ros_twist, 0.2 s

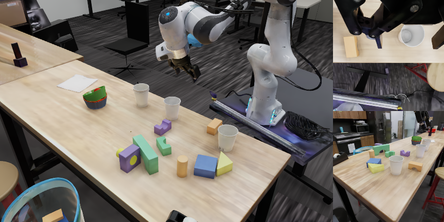R 411 -134 219, -45 -18 -88, 20 -98 10, 89. Camera 1161 683 745, -52 -67 -53, -79 62 0

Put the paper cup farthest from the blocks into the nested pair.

twist: {linear: {x: 0.107, y: 0.000, z: -0.154}, angular: {x: -0.04, y: 0.52, z: 0.69}}
gripper: {position: 0.089}
